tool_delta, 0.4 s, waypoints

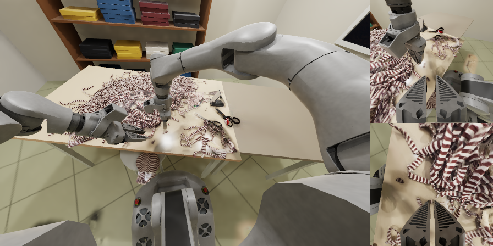R -77 577 433, 0 100 0, -17 0 98, 11. L -157 467 291, 54 77 35, 54 0 -84, 29. Base. Head -10 51. Camera 592, 7 77 63, 100 -9 0

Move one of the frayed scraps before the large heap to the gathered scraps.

R501501501500500499489 L500500500500500500501 B500500500 E500499
